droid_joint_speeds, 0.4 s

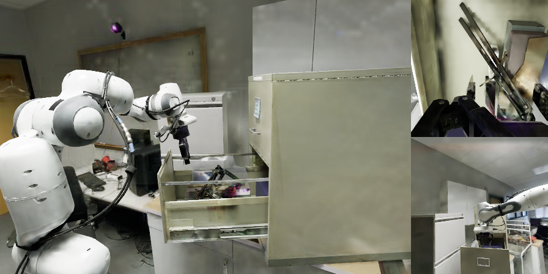R joints 11 -4 -4 -108 -10 107 65, 558 33 412, 9 -15 -98, 81 58 -1, 70. Camera -177 -554 752, 81 53 -24, 54 -84 -5

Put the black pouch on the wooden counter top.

[-0.12, 0.05, -0.12, 0.01, 0.01, 0.13, -0.36, 0.20]
